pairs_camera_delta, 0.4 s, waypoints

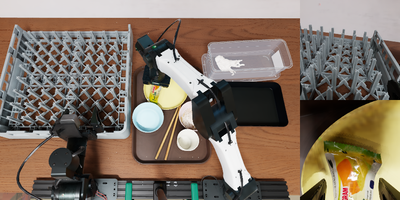R 27 -68 831, 0 30 95, 98 17 -6, 54. L -223 37 654, -3 -89 45, 99 -7 -9, 92. Camera 793, 0 -33 -94

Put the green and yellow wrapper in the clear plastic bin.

R: position x=+2 y=+4 z=+7 rotation rx=-0.6 ry=+1.0 rz=+0.5 grip=+1 | L: rotation rx=+0.1 ry=+0.0 rz=+0.0
